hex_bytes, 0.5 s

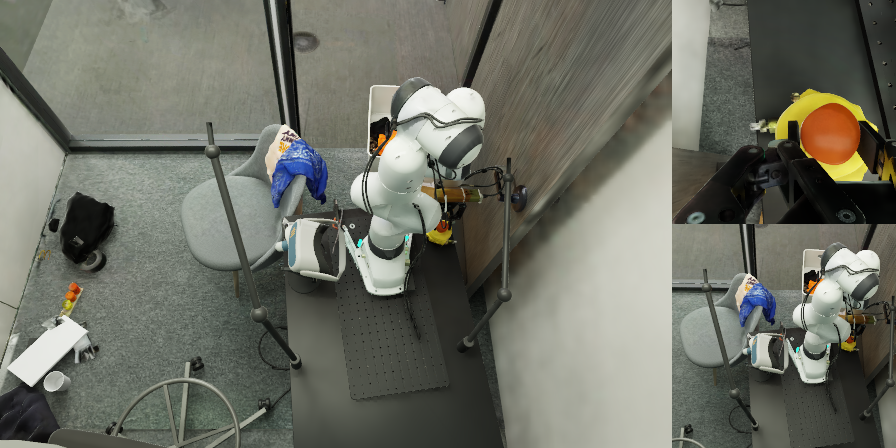R 360 1393 699, 0 85 -53, -100 0 0, 41. Camera 1586, 0 89 45, 100 0 0

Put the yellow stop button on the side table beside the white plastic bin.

7FE8085C8800800800FDA
